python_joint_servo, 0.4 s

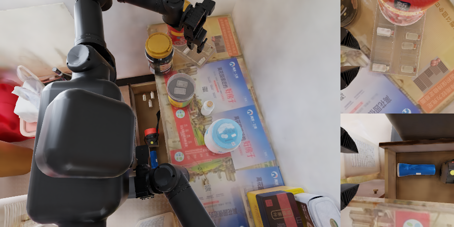R joints -93 -26 113 -141 -143 68 -68, 130 -123 87, 1 -10 -99, 99 10 0, 49. L joints 74 84 71 -115 162 15 77, 367 475 149, 15 12 -98, 80 -59 5, 26. Camera 208 -77 943, 2 29 -96, 100 -7 0
right.servo_j([-1.627, -0.456, 1.967, -2.464, -2.502, 1.180, -1.190])
right.gripper.move(0.049)
left.servo_j([1.293, 1.460, 1.232, -2.006, 2.828, 0.268, 1.350])
left.gripper.move(0.026)

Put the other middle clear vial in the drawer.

right.gripper.move(0.050)
left.servo_j([1.358, 1.737, 1.168, -1.508, 2.776, 0.486, 1.284])
left.gripper.move(0.025)
